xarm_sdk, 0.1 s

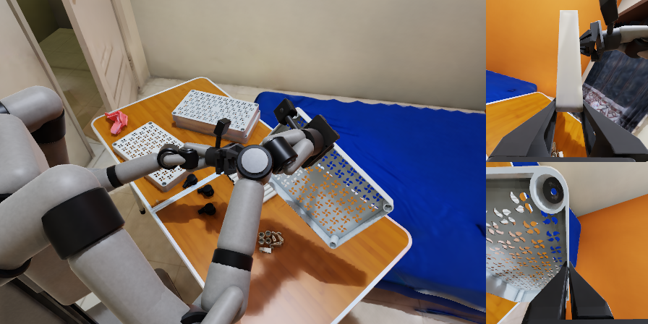R 595 -188 377, 84 18 -51, 54 -25 80, 2. L 484 -62 263, 55 -81 22, -80 -43 42, 35. Camera 134 -507 860, 40 56 -73, 82 -58 0
right.set_servo_cartesian([594.7, -188.2, 376.5, 122.3, -17.9, 91.1])
right.set_gripper_position(21)
left.set_servo_cartesian([484.3, -62.0, 263.5, 62.3, -61.6, 58.9])
left.set_gripper_position(327)

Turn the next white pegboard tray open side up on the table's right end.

right.set_servo_cartesian([596.4, -182.6, 354.1, 130.5, -13.5, 87.5])
right.set_gripper_position(0)
left.set_servo_cartesian([474.8, -63.4, 250.3, 68.1, -53.6, 52.0])
left.set_gripper_position(0)
